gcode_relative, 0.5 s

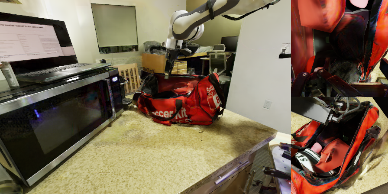R 689 -113 209, 17 4 -99, -25 97 -1, 87. Camera 346 617 406, 54 -76 -37, -83 -56 -5

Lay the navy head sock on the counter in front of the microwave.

G91 G1 X18.5 Y-1.2 Z-58.1 A0.2 B0.3 C1.4 S88.2
